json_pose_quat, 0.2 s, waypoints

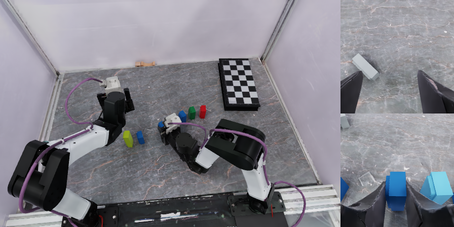R 332 22 58, 87 48 -10, 48 -88 -1, 23. L 431 195 133, 93 14 -34, 16 -99 1, 69. Camera -100 9 843, 53 -3 -85, -9 -100 -2
{"right": {"position": [0.332, 0.022, 0.058], "rotation": [0.168, -0.718, -0.180, -0.651], "gripper": 0.023}, "left": {"position": [0.431, 0.195, 0.133], "rotation": [0.041, -0.816, -0.068, -0.573], "gripper": 0.069}}

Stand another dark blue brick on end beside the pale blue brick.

{"right": {"position": [0.333, 0.023, 0.052], "rotation": [0.172, -0.722, -0.171, -0.647], "gripper": 0.043}, "left": {"position": [0.432, 0.247, 0.094], "rotation": [0.240, -0.735, -0.323, -0.546], "gripper": 0.070}}
